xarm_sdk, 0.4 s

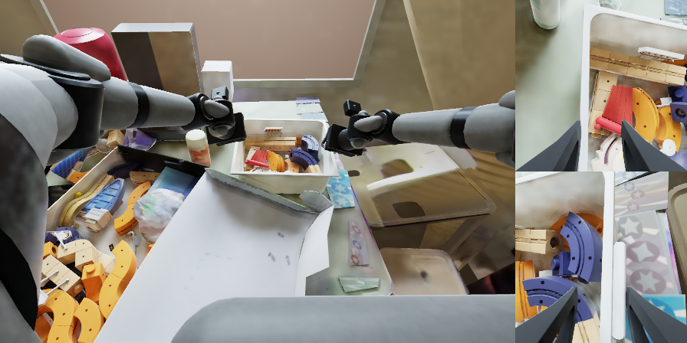R 656 -165 115, 64 23 -74, -1 -95 -31, 40. L 651 116 156, 63 -26 -73, -5 -95 29, 32. Base. Camera 63 62 608, 70 -1 -71, -1 -100 1
right.set_servo_cartesian([655.6, -165.4, 115.2, -157.5, -37.1, -14.9])
right.set_gripper_position(382)
left.set_servo_cartesian([651.2, 115.5, 156.0, 158.2, -37.9, 10.9])
left.set_gripper_position(307)
base.move(0.0, 0.0, 0.0)

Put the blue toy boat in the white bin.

right.set_servo_cartesian([645.7, -164.0, 136.0, -157.2, -37.1, -14.7])
right.set_gripper_position(393)
left.set_servo_cartesian([613.5, 141.5, 189.5, 159.4, -36.9, 9.7])
left.set_gripper_position(309)
